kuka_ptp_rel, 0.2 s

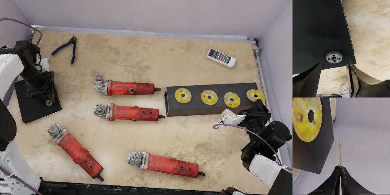R joints -23 81 17 48 -25 -99, 350 -438 129, 97 -1 -26, 26 1 97, 1. L joints 11 122 96 -63 1 0, 367 371 55, -1 0 -100, 18 -98 0, 46. Camera 42 -24 822, 41 -1 -91, 3 -100 2

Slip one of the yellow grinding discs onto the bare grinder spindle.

R: PTP_REL {A1 6.08, A2 3.97, A3 7.89, A4 -2.94, A5 1.30, A6 0.75}
R: GRIP(0.0)
L: PTP_REL {A1 -0.06, A2 -0.06, A3 -0.01, A4 -0.05, A5 0.00, A6 -0.06}
L: GRIP(45.5)
